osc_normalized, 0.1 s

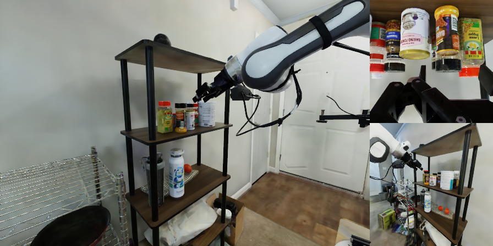R 575 82 501, 84 11 -54, -12 99 0, 70. Camera 128 552 504, 75 -64 -16, -65 -76 0

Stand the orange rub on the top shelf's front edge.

[-0.001, -0.005, -0.003, 0.000, 0.000, 0.000, -0.61]
